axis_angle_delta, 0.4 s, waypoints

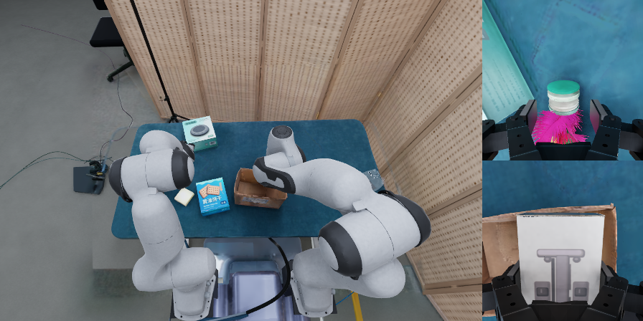R 398 -112 192, 0 -1 -100, -26 -97 1, 64. L 591 327 66, 33 -8 -94, -91 22 -34, 52. Camera -107 31 1190, 51 0 -86, -3 -100 -2

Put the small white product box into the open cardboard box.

right position: -0.6 1.4 -0.4; rotation: 0.00 -0.01 1.00 2.6; gripper: 2.4
left rotation: -0.89 -0.08 -0.46 0.1; gripper: 5.2
